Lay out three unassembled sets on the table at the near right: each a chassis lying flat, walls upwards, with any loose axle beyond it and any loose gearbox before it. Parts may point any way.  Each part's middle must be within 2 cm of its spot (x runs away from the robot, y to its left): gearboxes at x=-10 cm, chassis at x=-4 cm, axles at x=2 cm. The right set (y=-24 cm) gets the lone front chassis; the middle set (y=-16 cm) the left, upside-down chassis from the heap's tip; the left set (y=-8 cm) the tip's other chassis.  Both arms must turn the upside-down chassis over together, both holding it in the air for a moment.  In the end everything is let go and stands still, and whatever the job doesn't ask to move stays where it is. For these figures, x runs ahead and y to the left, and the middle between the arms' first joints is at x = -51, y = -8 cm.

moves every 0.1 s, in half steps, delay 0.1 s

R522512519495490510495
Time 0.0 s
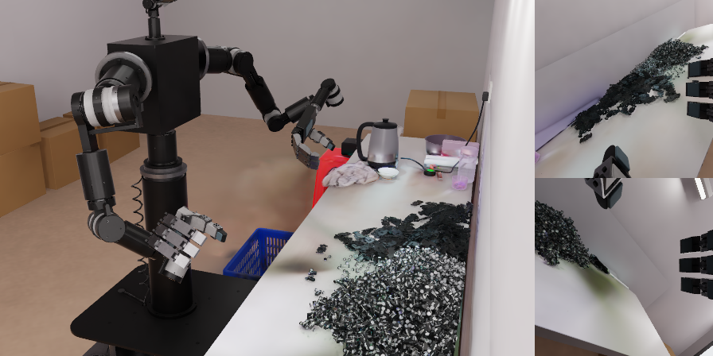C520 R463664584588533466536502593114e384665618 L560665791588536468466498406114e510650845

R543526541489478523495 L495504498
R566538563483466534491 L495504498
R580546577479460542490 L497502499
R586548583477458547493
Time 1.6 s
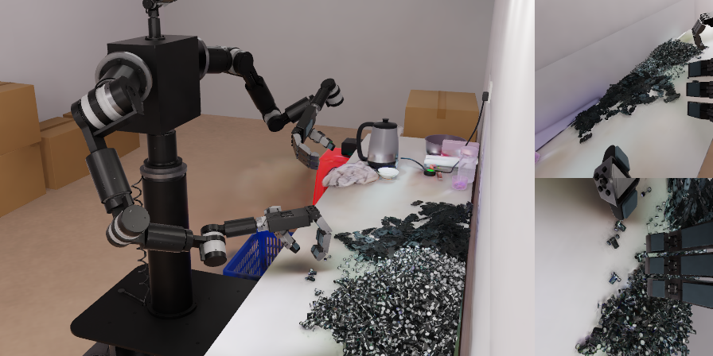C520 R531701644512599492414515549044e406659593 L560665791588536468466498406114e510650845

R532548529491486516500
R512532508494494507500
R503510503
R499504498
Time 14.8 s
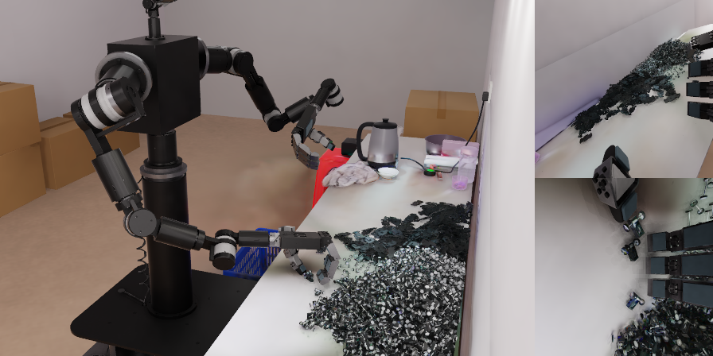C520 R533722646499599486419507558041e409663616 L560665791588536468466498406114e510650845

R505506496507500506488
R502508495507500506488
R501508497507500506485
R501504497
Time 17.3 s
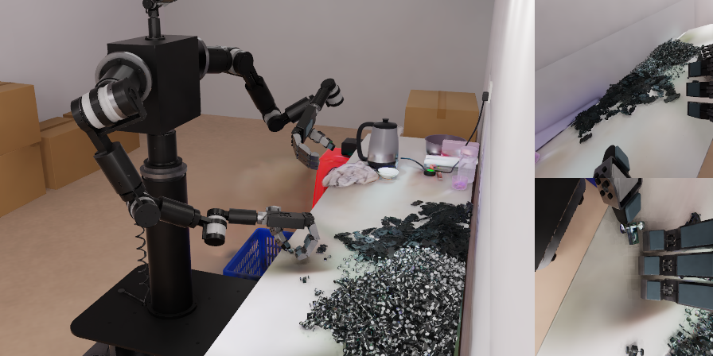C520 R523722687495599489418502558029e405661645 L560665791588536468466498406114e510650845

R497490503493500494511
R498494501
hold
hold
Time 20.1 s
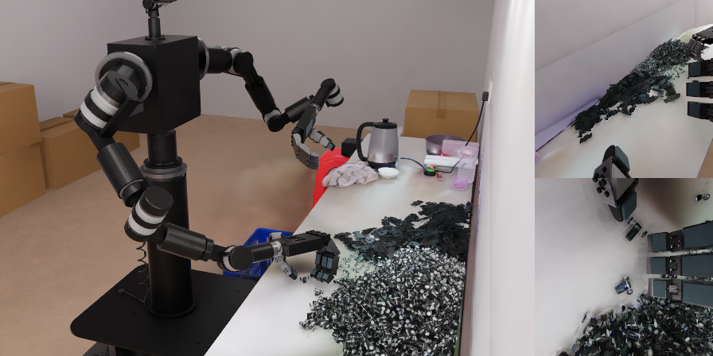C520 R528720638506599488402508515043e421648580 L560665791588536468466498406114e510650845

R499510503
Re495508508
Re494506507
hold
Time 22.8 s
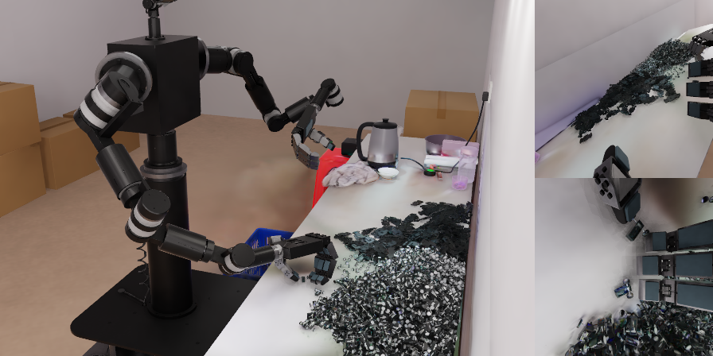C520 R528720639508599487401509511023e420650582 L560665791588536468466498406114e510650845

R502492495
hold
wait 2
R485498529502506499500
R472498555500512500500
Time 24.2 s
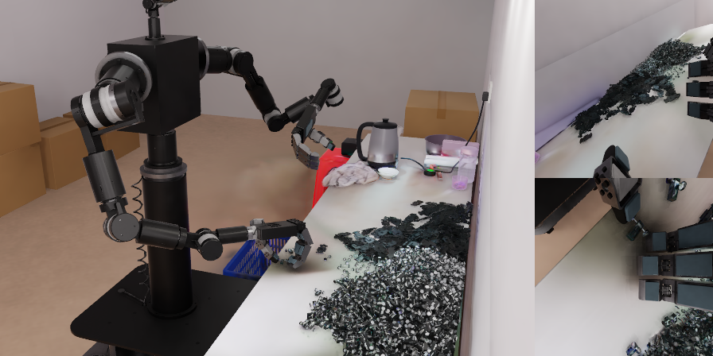C520 R514722668505599486406510532028e397664611 L560665791588536468466498406114e510650845

R494494502499500496514
R496494501499500496509
R498496501
hold
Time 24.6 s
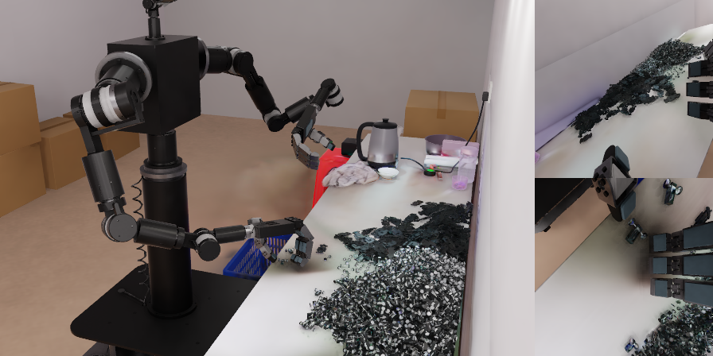C520 R513721669508599485406512532048e395665613 L560665791588536468466498406114e510650845

hold
hold
R502474495
R505450490500504500500
R524462450495520504500
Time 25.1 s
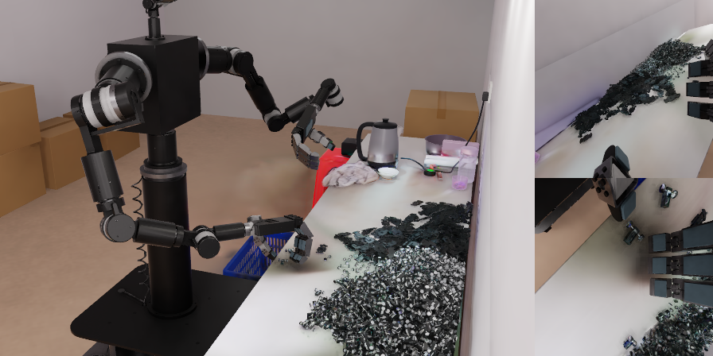C520 R513717668508599485406513533047e394665613 L560665791588536468466498406114e510650845

R542484414491534510500
R548492401492540512500
R548492401493540509500
R550492400491540510500
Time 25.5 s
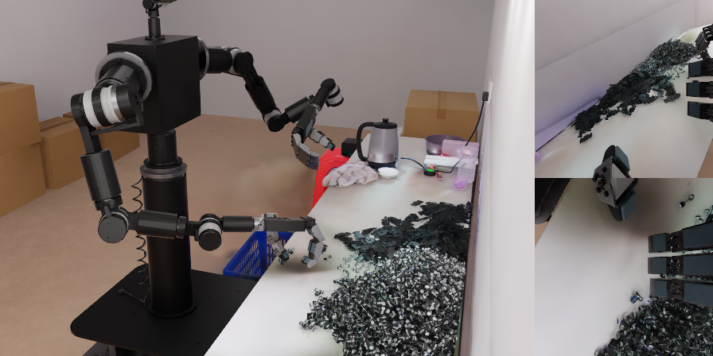C520 R522712649498597477416511554047e394664624 L560665791588536468466498406114e510650845

R553494401491540510500
R551494408492540507500
R549498409492538507500
R535512440496526506500
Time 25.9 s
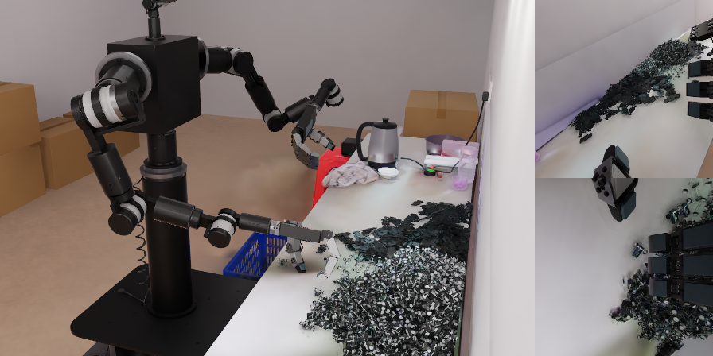C520 R532712627483595472435511575047e404661642 L560665791588536468466498406114e510650845

R522524468499516503500
R510518488498506501500
R503504497
hold
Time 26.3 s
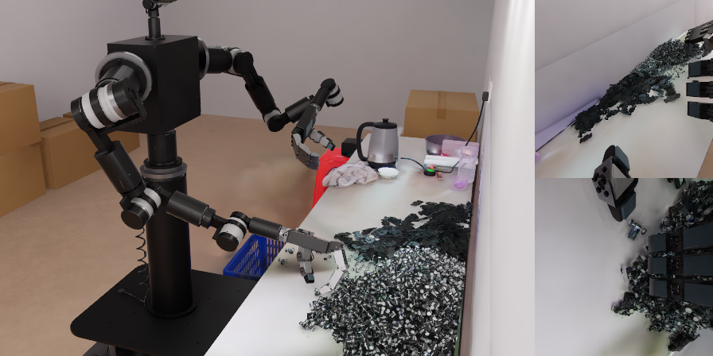C520 R536716620478594472443511581047e413657648 L560665791588536468466498406114e510650845

hold
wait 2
R502502499
R503504501500498500500
R501506502
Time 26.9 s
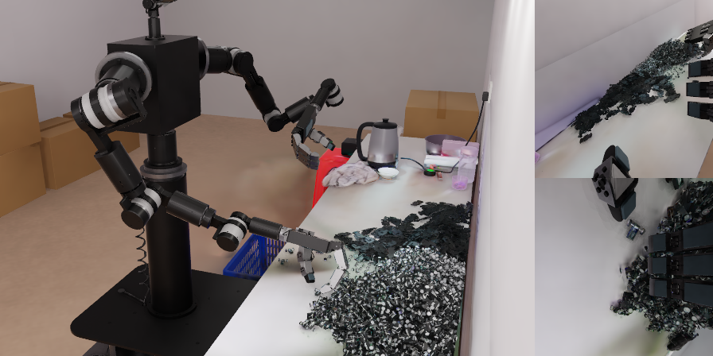C520 R536716620479594472443511581047e413657647 L560665791588536468466498406114e510650845

R500506500
R501504502500498500500
R503504501
R502504499
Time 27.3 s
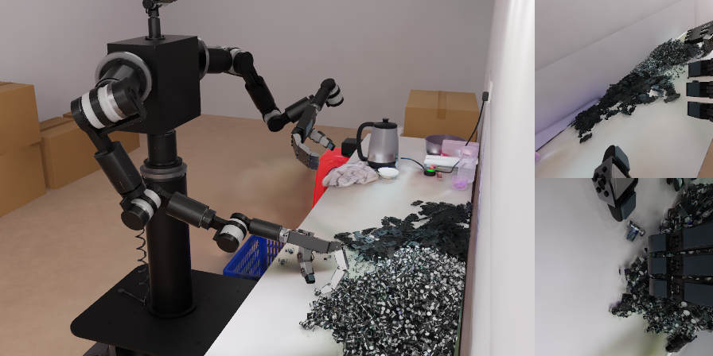C520 R537717621479594472442511580047e413657646 L560665791588536468466498406114e510650845

R500504500
R500504500
R500506500
R500506500
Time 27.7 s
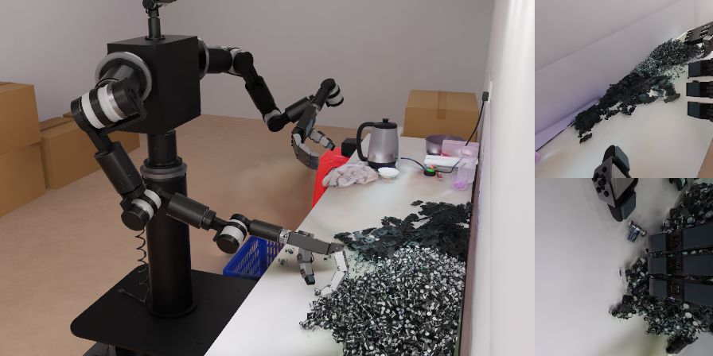C520 R537718621479594472441511580047e413657646 L560665791588536468466498406114e510650845

R500506500
R500506500
R502504499
R502502499
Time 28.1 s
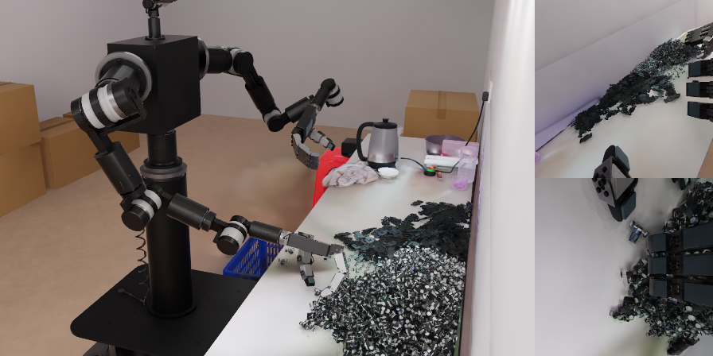C520 R537719621479594472441511580047e414658645 L560665791588536468466498406114e510650845

R500504500
R500506500
R500500500
R500500500
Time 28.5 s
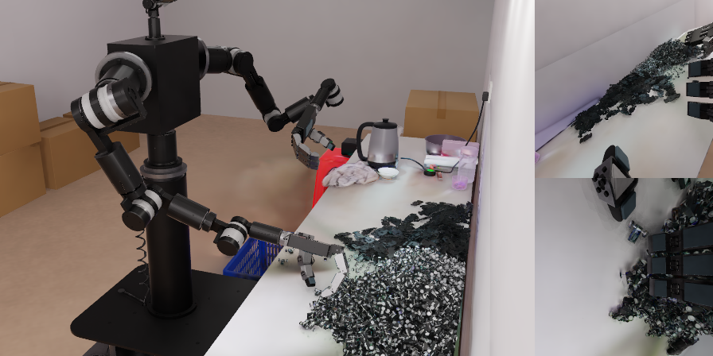C520 R537719621480594472442512580047e414658645 L560665791588536468466498406114e510650845

hold
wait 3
R500502500
R500506500
R501504502
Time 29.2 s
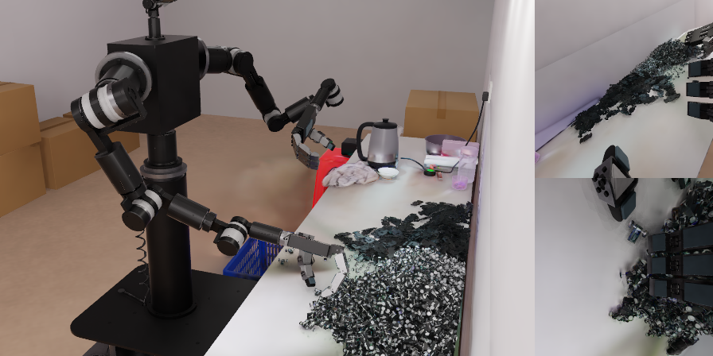C520 R537719621480594471442512580047e414657645 L560665791588536468466498406114e510650845

hold
hold
hold
R500506500497500497500
R501512502495502493500
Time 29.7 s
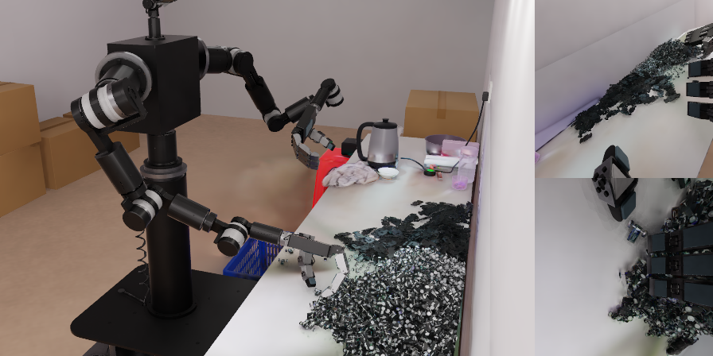C520 R537719621480594471442513580046e414657645 L560665791588536468466498406114e510650845

R504510500499502498490
R507508497503500503490
R505508496504500505488
R501508497505500507485
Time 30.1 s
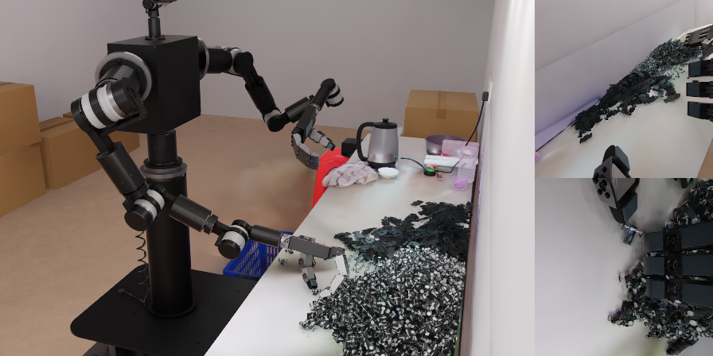C520 R538721621481594471442513581029e416657644 L560665791588536468466498406114e510650845

R500504500
hold
R500486500
R500472500
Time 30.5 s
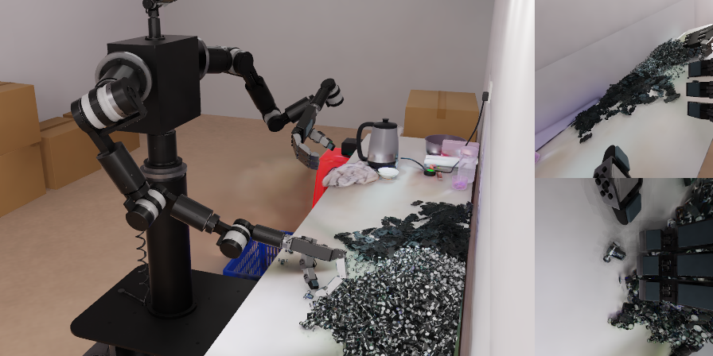C520 R538722620478594472442510581022e417657644 L560665791588536468466498406114e510650845

R501470502
R499474503
R499486503
hold
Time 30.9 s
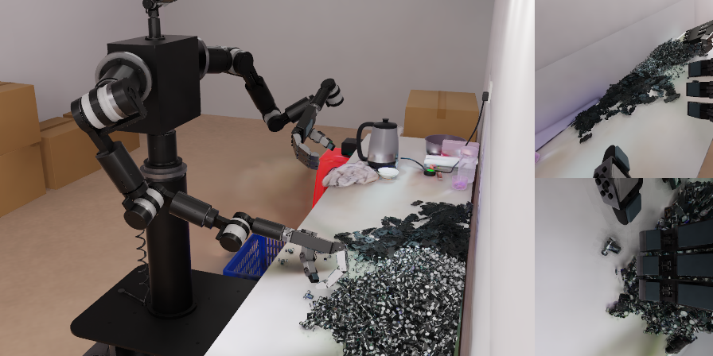C520 R538716620478594472442510581022e415657646 L560665791588536468466498406114e510650845

hold
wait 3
R497500493503486490500
R494500485504470482500
R483504466501454474489
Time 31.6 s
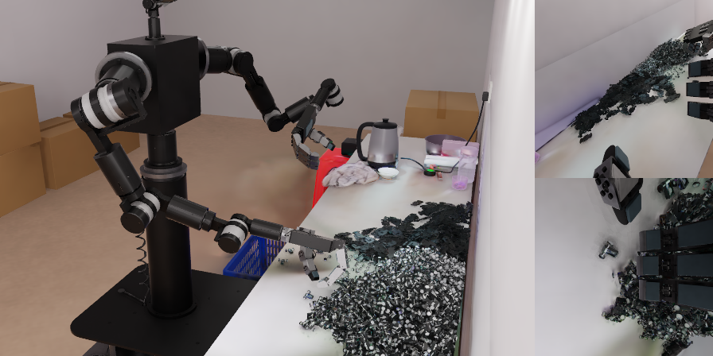C520 R539715621485596474437511577022e412659637 L560665791588536468466498406114e510650845

R482502462503444467489
R484504457499454475500
R491500465497468482500
R498498484498484490500
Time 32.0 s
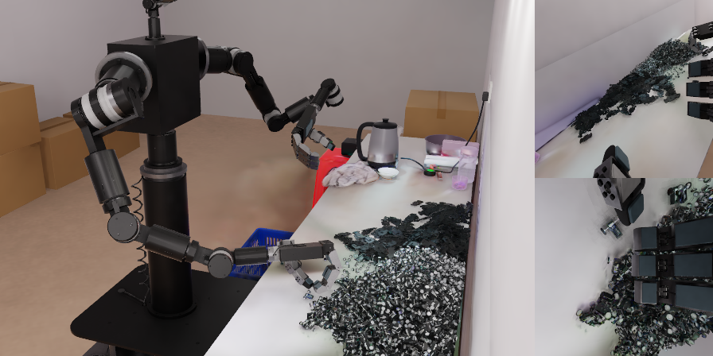C520 R536716616513597477418523552011e405661601 L560665791588536468466498406114e510650845

R499500492
hold
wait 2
R500514489500502500500
R500528478500504500500
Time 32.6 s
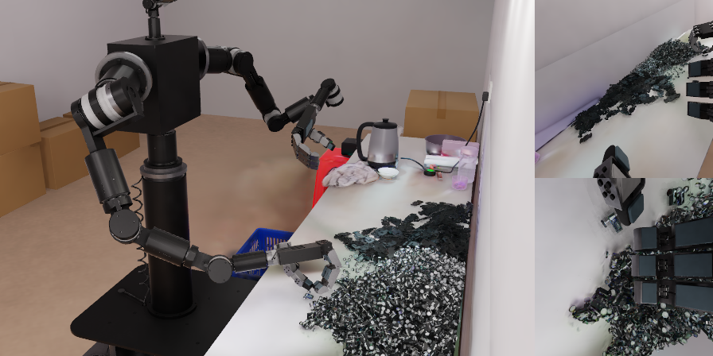C520 R535716614517596477417526549011e407660597 L560665791588536468466498406114e510650845

R500528487
R500522500
R500514500
R501506502
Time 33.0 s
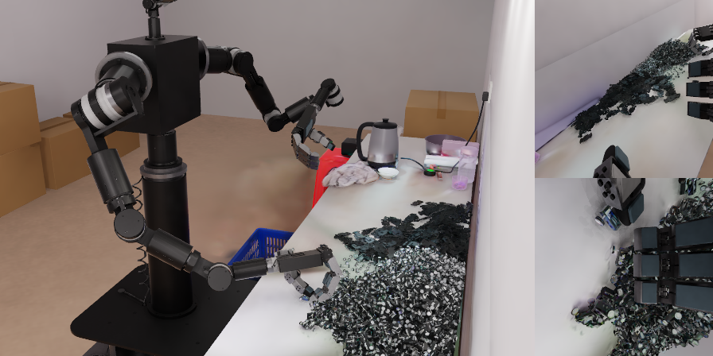C520 R536720612517596477417527550011e409660599 L560665791588536468466498406114e510650845

R500502500
hold
hold
R496484500498508501500
R493466498496518500500
